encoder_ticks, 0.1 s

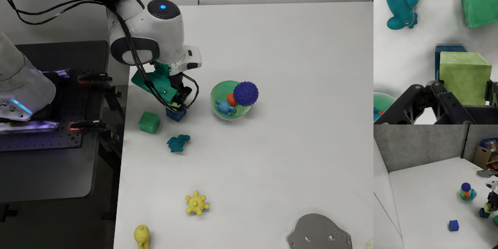R joints -5 26 2 -145 -11 171 -42, 442 -6 108, 1 -1 -100, -78 63 -1, 48. Camera 461 -462 789, 3 46 -89, 100 -6 0
1993,2343,2073,397,1924,3993,1565,48

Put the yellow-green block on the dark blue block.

1998,2385,2068,429,1919,4004,1560,8
